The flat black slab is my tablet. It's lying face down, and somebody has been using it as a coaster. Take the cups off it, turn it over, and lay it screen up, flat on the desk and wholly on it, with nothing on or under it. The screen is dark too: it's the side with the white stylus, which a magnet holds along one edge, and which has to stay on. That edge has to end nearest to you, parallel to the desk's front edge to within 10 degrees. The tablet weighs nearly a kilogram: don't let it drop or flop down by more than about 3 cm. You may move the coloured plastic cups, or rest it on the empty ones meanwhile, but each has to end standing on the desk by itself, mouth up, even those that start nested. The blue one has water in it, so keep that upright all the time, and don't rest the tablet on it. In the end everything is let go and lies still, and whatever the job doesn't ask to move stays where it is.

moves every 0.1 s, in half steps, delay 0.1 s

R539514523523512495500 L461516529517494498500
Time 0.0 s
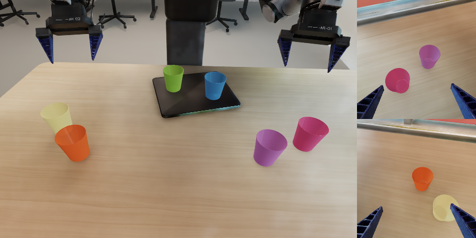C542 R427570385517558420402499479104e405543501 L584569377474557422406501533104e603557487

R578526547545524492500 L424530559533488494500
R611520552553522491500 L392530573537492492500
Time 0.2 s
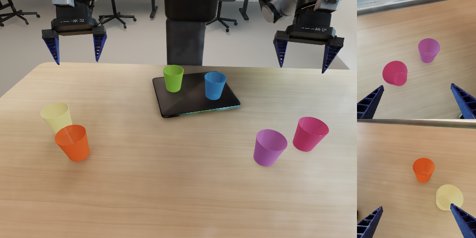C542 R431573389512568428401504488104e405543496 L580572381479565427404499528104e602558485

R615524556555524488500 L389532575540490492500
R615524556557526490500 L387532575541490494500
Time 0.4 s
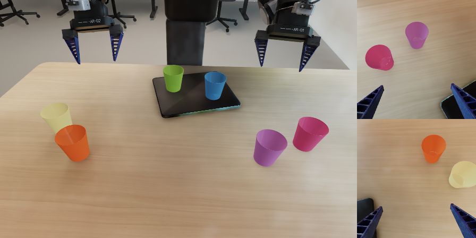C542 R442576396508581443401510500104e408544482 L570576389484576437403498522104e598559480

R613528558557526490500e534458368 L388532577541490494500e543432384
R612528556557526490500e514426381 L392536578541490491500e575376347
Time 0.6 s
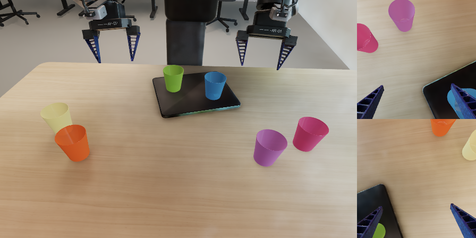C542 R455579403508592461402514514104e413543468 L557579397487585448402496517104e597557470

R596530557558526494500 L400548590548486484500e535354325
R602530557560528493500 L402550594550484483500e471382340
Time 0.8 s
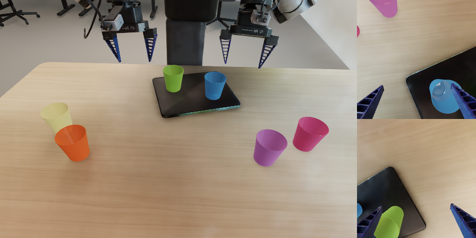C542 R467582409509598481405514527104e416536457 L547582404489591460401494514104e602548458

R605532560560528490500e569488436 L408546586546484481500e425418373
R598530556555528491500e567498455 L450522540523494486500e446454432
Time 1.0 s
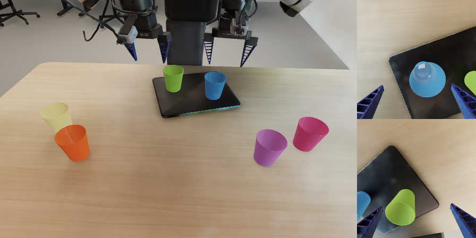C542 R478585416512599503409510540104e423534449 L536588414496597477400497506104e599538444

R592528553554528493500 L487504504
R552516528530514496500
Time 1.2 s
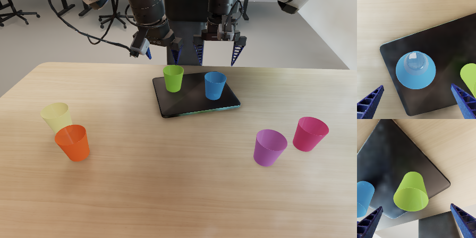C542 R489588422517596522414504551104e429535445 L532589417500598483400501505104e593534437

R511506506507502499500 Le504490496
Le504490496
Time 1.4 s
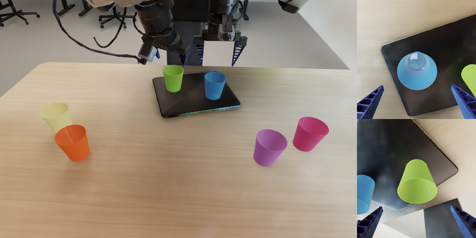C542 R493590424519594529416500554104e433536444 L533589417500598483400501505104e594533437

hold
hold
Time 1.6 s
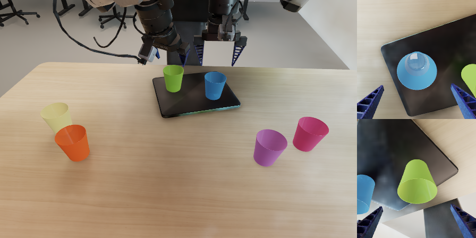C542 R493590424519594529416500554104e433536444 L533589417500598482400501505104e594532437

hold
R504520510500516500492 L499522499501500501492
R507542521500532500492 L500546497500500500492
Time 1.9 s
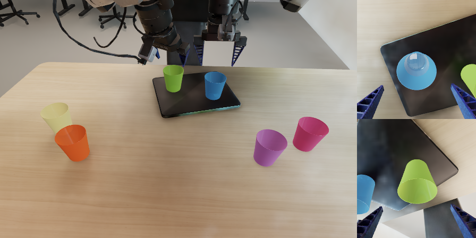C542 R493590424520594528417501556102e433537445 L532590417499598482400500505102e594533437

R508552528501530501500 L503558497501498499495
R511552526500526500500e466506525 L500556497e509490497
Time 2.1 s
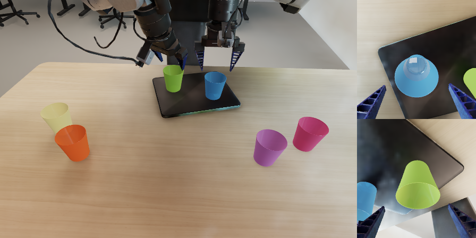C542 R494595426523594525425500566097e430540448 L532595416500598482400500505096e595534438

R512546521500516500500e470494512 L502548496e509482492
R502542517 L506540492
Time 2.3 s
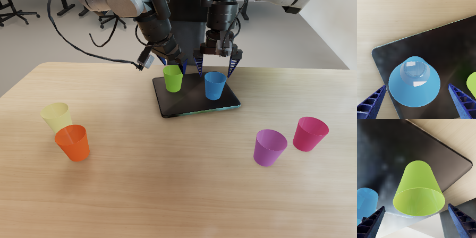C542 R496600428525594523431501572097e427540451 L532601416499599483400500504096e595533438

R504522510500500500464 L502522496500502500464
R503508506501500499464 L500508503500502500464
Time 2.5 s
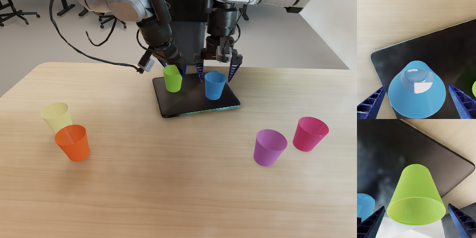C542 R496604430525594523432500573089e426541451 L532604415500598483400500504089e595533438

R501502501500500500478 L499500501500500500478
R501502501501500501484 L500500500500500500483
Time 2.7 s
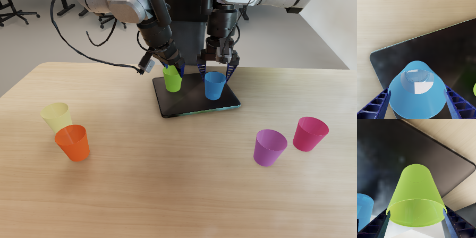C542 R496604430525594523432501573077e427541452 L532605415499598483400500505078e595533438

R501502501500500500484 L500500500500500500483
R500500503500500500484 L501502501500500500483
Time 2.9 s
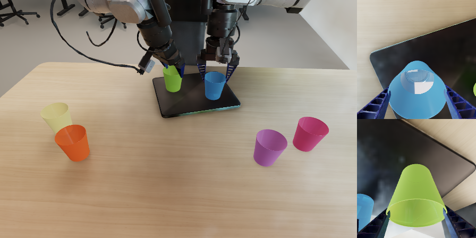C542 R496604430525594523432500573077e427541452 L532605415499598483400500505078e595533438

R484468507 L506472500
R470434512501498501490 L511444497
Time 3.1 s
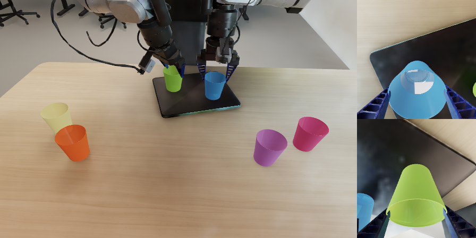C542 R496603431525594524432500573077e426540452 L533604415499599483400500505078e596533438

R430450520497494500490e430452514 L544450480e541448494
R395482529497490500490e404448542 L576472475e568444513
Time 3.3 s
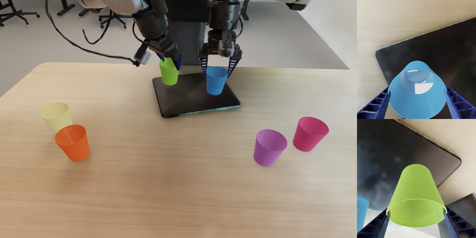C542 R491597432525594524431500572077e421537453 L535598415499599483400500505078e598529438

R373500541500490503490 L590488472
R383498543500492500490 L585496474
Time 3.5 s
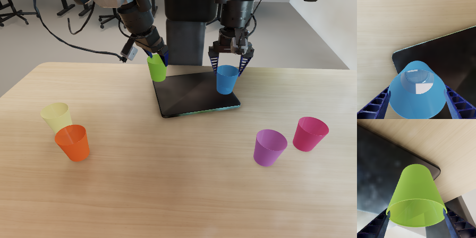C542 R478596436523594525428500569077e411532457 L544596412500599483400501505078e606523439

R382498541500494500490 L590498475
R382498541500492500490 L590498475
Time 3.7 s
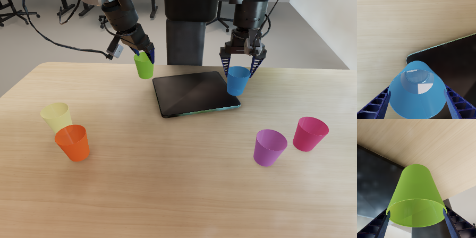C542 R466596440523594525426500567077e403527465 L553596409499599483400500506078e612520443

R379500541500492500490 L590498472
R380500540500492500490 L590498472
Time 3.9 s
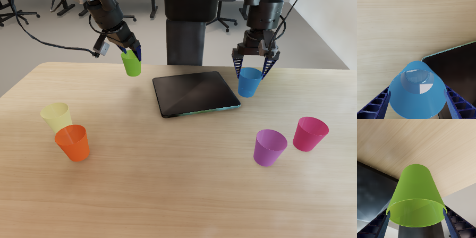C542 R453595445522594526423500564077e396521473 L563596407499599483400500506078e618516448

R410540531 L590506472
R442580520501500501490 L588512474e527488537
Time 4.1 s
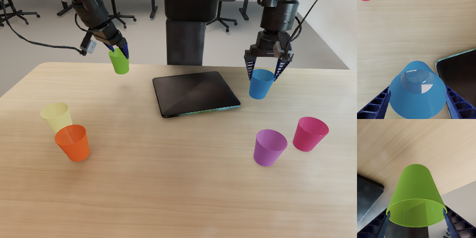C542 R441597448521594526421501562077e392517479 L572596404499599483400500506078e622513452

R476564515 L560530484e514510526
R494534506 L530546491
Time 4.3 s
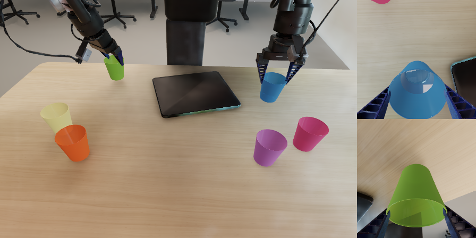C542 R436605450521594527421500561077e392518482 L580598401500598483400501505078e625512455

R501512499 L507548499
L504540502
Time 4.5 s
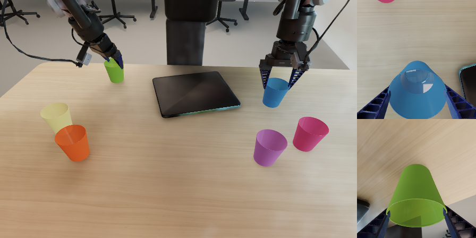C542 R436608451521594527421500562077e393520482 L582603401500598482400500505078e625514456

L500526500
L500518500
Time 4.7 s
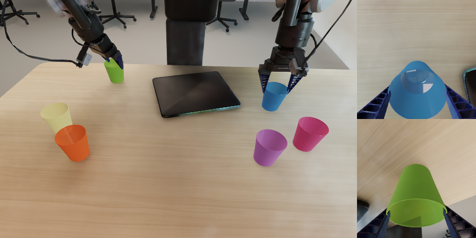C542 R436608451521594527421500562077e393520482 L583607401500598483400500505078e624516456

L499508499
hold
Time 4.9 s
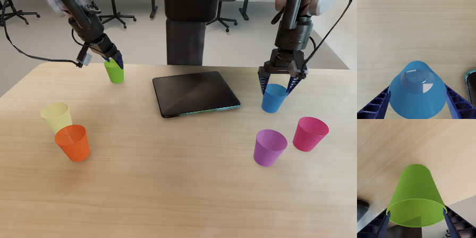C542 R436608451521594527421500562077e393520482 L583608401500598483400500505078e624517456

hold
hold
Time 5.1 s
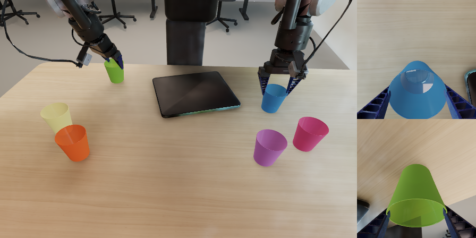C542 R436608451521594527421500562077e393520482 L583608401500598483400500505078e624517456

R501500499499500499527 L499500499500500500526
R501500499500500500527 L499500499500500500526
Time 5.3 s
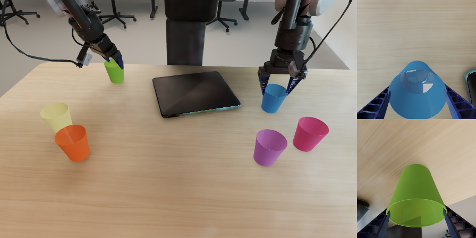C542 R436608451521594527421500562081e393520482 L583608401500598483400500505081e624517456

R499500499500500500519 L500500500500500500518
hold
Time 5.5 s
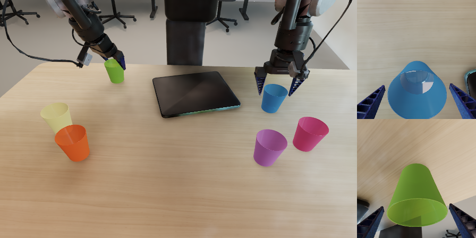C542 R436608451521594527421500562101e393520482 L583608401499598483400500505101e624517456

hold
hold
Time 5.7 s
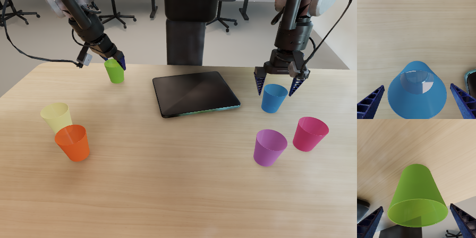C542 R436608450521594527421500561103e393520482 L583608401499598483400500505102e624517456

hold
R500462500 L499462501
R501424499 L499424501
R521438452487496493491 L482428531507498507487
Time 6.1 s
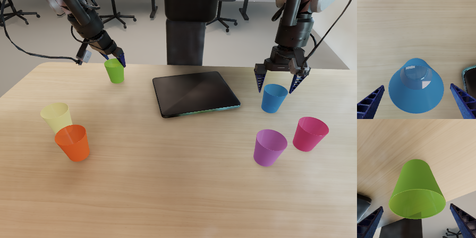C542 R436603451522594527421500562103e392517482 L582603401499599483400500505102e625514456

R544464413476492484491 L462454570519496515487
R557488395472494480484 L453486598526496519474
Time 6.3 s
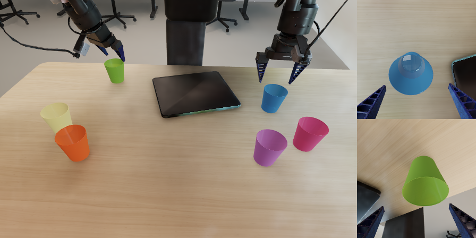C542 R439597445525594522420507560097e392516481 L579597406495599487400495503093e626510457

R558502389472494480488 L448504605528496520480
R556528397469492477480 L444516609529494522471e508520526
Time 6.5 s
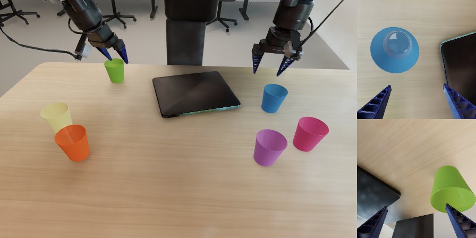C542 R445596434532594513420519557087e394519477 L574596417488599497401488501076e628509459

R552548403465492472485 L443516605529494522479e507528527
R532570441472494477483 L443530608531494523471
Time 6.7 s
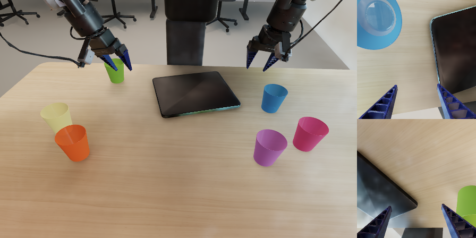C542 R452600422541591502420534550074e397525475 L568597428480598508402480497058e628511462

R513582471479496481490 L446544602529494525479
R504550493490500490495 L450560598531494523471
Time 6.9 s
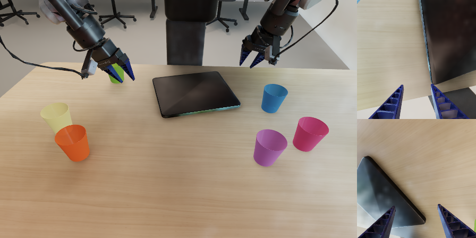C542 R454608417548588494422546543064e399530476 L562601439471594517404472493039e629515464

R500514500e507516510 L453570592531492520480
L459566581529492519476
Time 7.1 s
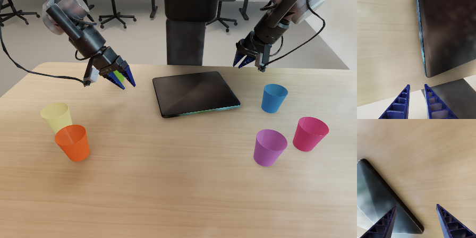C542 R455612416550586492424548542061e401533478 L556608449462589527407465488020e628521467

L465560573525494518484
L484534538514496509500
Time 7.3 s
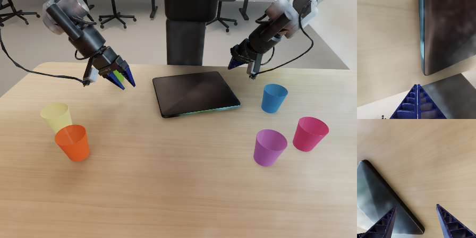C542 R455611416550586492424549542061e401534478 L552614457456583535410459482002e626527469

L497510514
hold
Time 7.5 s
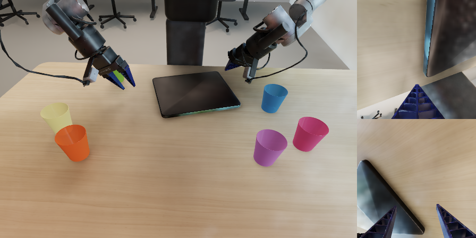C542 R455611416550586492424549542061e401534478 L551617460453580537412458479000e625530470

hold
hold
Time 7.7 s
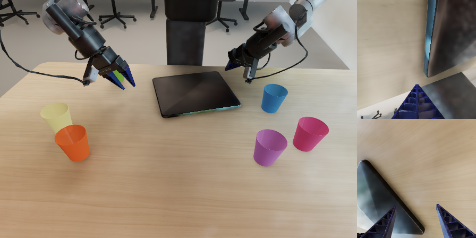C542 R455611416550586492424549542061e401534478 L551617460453580537412458479000e625530470

L492510497
L485522495
L482524498
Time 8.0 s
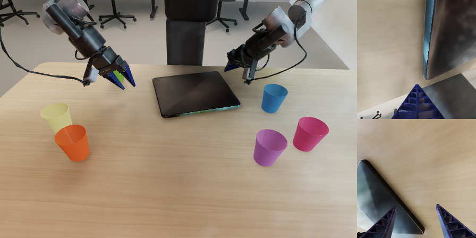C542 R455612416550586492424549543061e401534478 L549619460453580537412458479000e624531470

L483520497
L482510498499500501500
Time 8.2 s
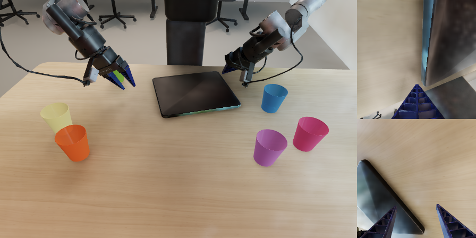C542 R455612416550586492424549543061e401534478 L547621459453580537412458479000e622534469

L483504500
L473502504496504504500
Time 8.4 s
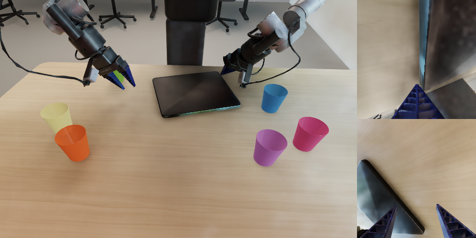C542 R455612416550586492424549543061e401534478 L546622459453580537412458479000e621535469

L465500506493508507500
L453498509493510510500
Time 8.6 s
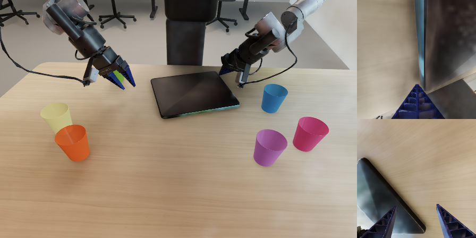C542 R455612416550586492424549543061e401534478 L544622460453580537412456482000e620536469

L446498507490510513500
L431496508486512514500
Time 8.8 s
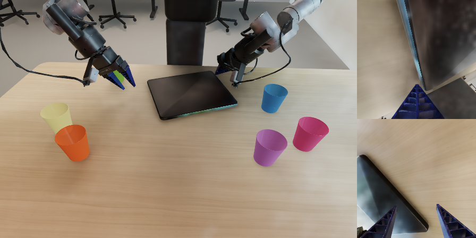C542 R455612416550586492424549543061e401534478 L539622461451580536413453487000e619538468

L419498511484516515500
L407496507483518519500
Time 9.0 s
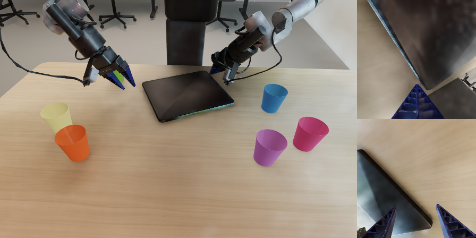C542 R455612416550586492424549543061e401534478 L532623462450579534415448494000e616541468

L407496501480518519500
L404496495477518519500e451544498
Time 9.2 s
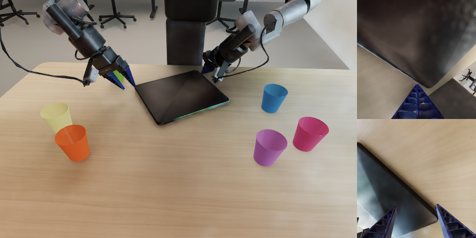C542 R455612416550586492424549543061e401534478 L522623462447578532418443503000e612545467

L401496492477518519500e443546499
L404498487478516518500
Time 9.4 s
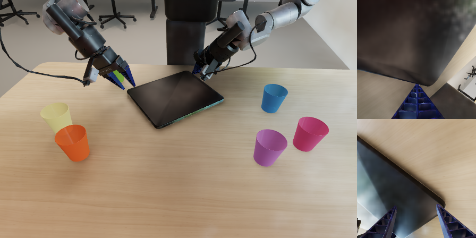C542 R455612416550586492424549543061e401534478 L512622461443577529423438515000e607549466

L408500483477516516500
L409498474474516516500
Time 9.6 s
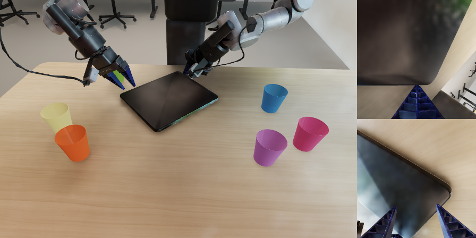C542 R455612416550586492424549543061e401534478 L502622460440576527428435525000e601553465

L412498468474516516500
L420498466476512515500
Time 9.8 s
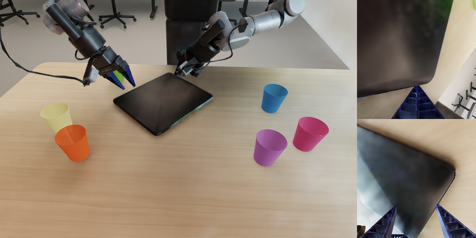C542 R455612416550586492424549543061e401534478 L492622458437574523434433535000e595555463

L427500465476510512500
L440500469479510509500
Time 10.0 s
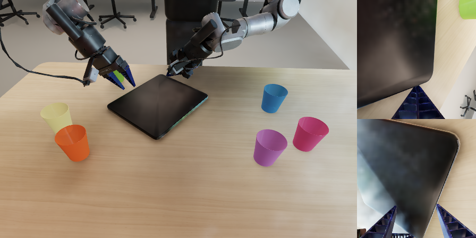C542 R455612416550586492424549543061e401534478 L484622454434573519440434544000e589557461

L448498472483508508500
L466500479487506507500e473508501
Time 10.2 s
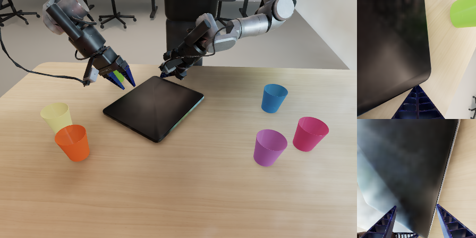C542 R455612416550586492424549543061e401534478 L478622451433572517444435551000e585558460

L479498484491504505500e482506504
L497474497
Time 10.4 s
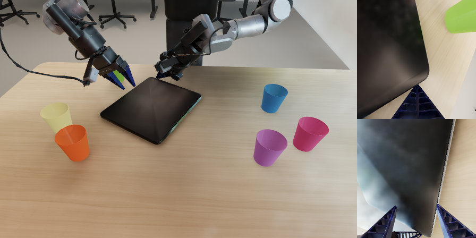C542 R455612416550586492424549543061e401534478 L475622449431571515447436556000e582558460

L507448507
L529454469499494499500
